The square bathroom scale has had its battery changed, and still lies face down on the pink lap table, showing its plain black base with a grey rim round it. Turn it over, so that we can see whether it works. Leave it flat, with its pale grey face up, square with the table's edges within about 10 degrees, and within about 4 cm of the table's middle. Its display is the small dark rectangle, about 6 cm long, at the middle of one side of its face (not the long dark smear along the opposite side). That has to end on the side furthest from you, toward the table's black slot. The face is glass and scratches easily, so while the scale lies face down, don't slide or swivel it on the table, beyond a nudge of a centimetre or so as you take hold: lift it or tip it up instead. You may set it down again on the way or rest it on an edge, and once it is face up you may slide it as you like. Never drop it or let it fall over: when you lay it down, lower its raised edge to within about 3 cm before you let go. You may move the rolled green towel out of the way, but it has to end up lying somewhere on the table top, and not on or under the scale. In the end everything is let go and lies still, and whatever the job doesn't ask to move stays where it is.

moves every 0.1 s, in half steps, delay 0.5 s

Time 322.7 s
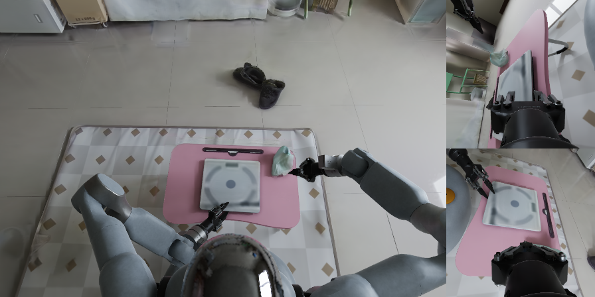C559 R567772383444579524505474597000e637670290 L507800357558548567498582443046e405699333

L435420488e441396454
L447434489e455410457
L461448490
L481472491
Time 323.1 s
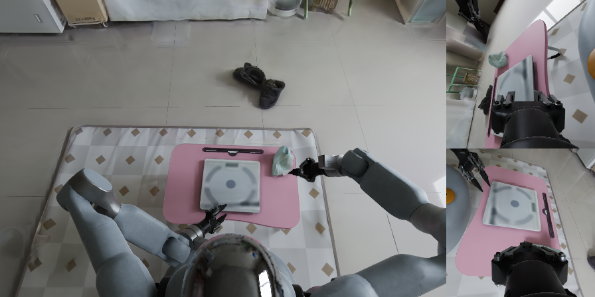C559 R567772383444579524505474597000e637670290 L501790354557554562497577436046e398686330

L495490492
L501500490
L501500490
L503500492
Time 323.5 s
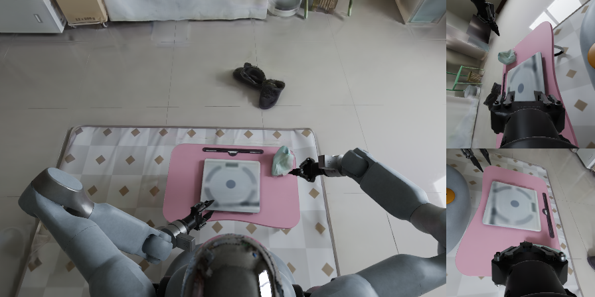C559 R567772383444579524505474597000e637670290 L490776353557554562497576436046e389671323

L503498492
L504500494
hold
hold
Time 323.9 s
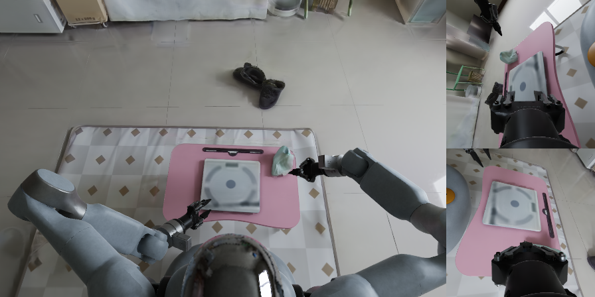C559 R567772383444579524505474597000e637670290 L489775353557554562497577436046e387668320

hold
hold
hold
hold
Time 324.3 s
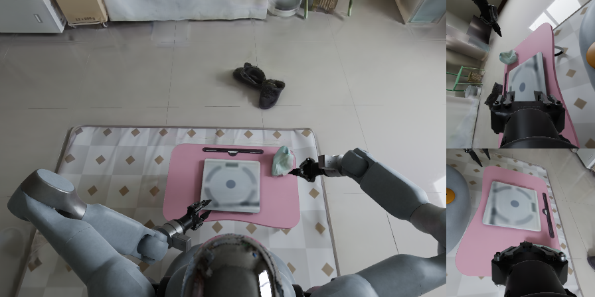C559 R567772383444579524505474597000e637670290 L489775353557554561497576436046e387668320

hold
hold
hold
hold
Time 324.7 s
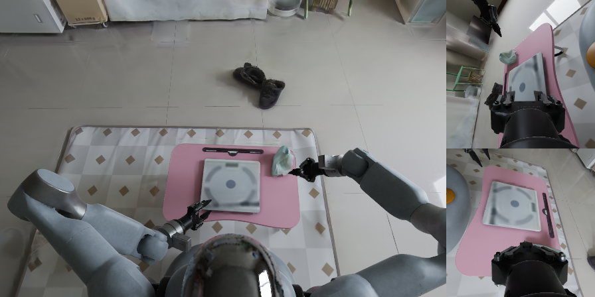C559 R567772383444579524505474597000e637670290 L489775352557554561497576436046e387668320

hold
hold
hold
hold
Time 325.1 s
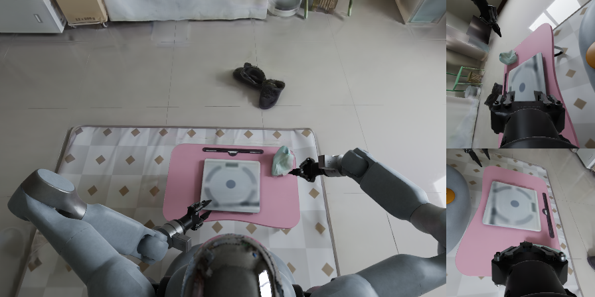C559 R567772383444579524505474597000e637670290 L489775352557554561496576436046e387668321

done
